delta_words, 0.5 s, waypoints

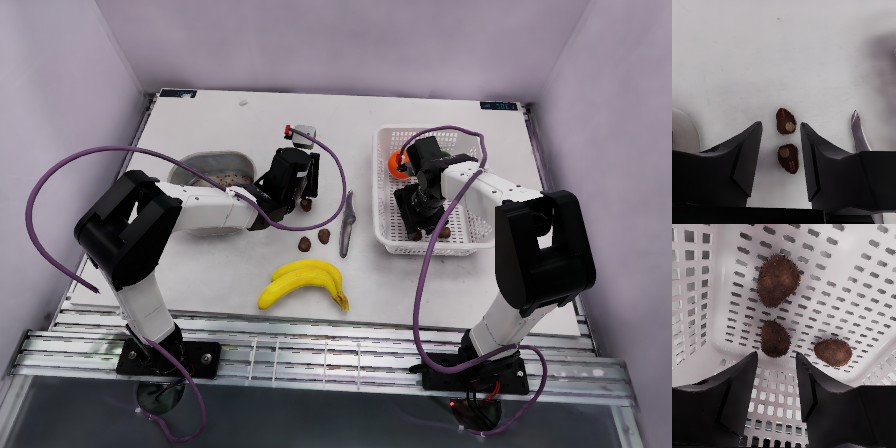R 180 777 454, -7 97 25, 96 0 28, 40. L -84 731 582, 16 43 89, 98 1 -18, 42. Camera 821, -1 85 52, 100 1 0

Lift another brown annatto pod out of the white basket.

R left 3 down 3 away 8 tipaway 1 tipleft 1 close 1 L right 0
